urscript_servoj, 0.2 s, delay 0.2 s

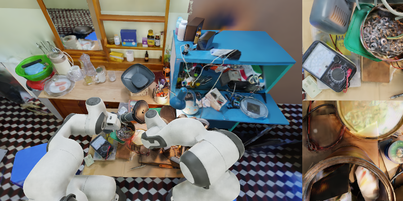R joints 15 -3 16 -151 -9 143 1, 357 -62 168, -2 -14 -99, 99 -13 0, 35. L joints 0 -37 -1 -159 0 121 45, 325 258 307, -2 1 -100, -1 -100 -1, 78. Camera -112 -23 1149, 63 0 -78, 2 -100 2
servoj([0.2638, -0.0531, 0.2718, -2.6401, -0.1580, 2.4959, 0.0093]) # right
rq_move(140) # right
servoj([0.0075, -0.6538, -0.0161, -2.7811, -0.0001, 2.1031, 0.7903]) # left
rq_move(0) # left

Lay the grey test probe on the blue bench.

servoj([0.3786, -0.3055, 0.2777, -2.7913, -0.0310, 2.4282, -0.2022]) # right
rq_move(135) # right
